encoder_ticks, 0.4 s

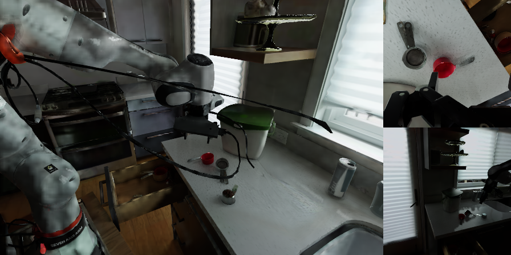R joints 14 -18 -33 -137 14 130 -60, 485 -105 221, 23 27 -94, -57 82 9, 88. Camera 24 -582 603, 60 66 -44, 73 -68 -2
2211,1846,1674,492,2203,3530,1362,88

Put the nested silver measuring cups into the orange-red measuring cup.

2262,2088,1596,631,2453,3551,1028,88
